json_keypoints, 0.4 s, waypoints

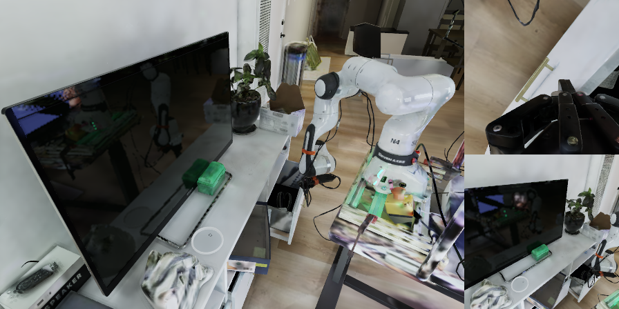R 325 -214 278, 3 -2 -100, 66 75 1, 1. Camera 12 960 1301, 49 -67 -56, -81 -58 0
{"arm": {"points": [321.3, -212.1, 397.9, 318.4, -222.2, 277.9, 332.4, -206.4, 278.1]}}

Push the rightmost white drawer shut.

{"arm": {"points": [372.8, -204.1, 385.0, 392.5, -211.0, 266.4, 401.9, -193.0, 268.7]}}
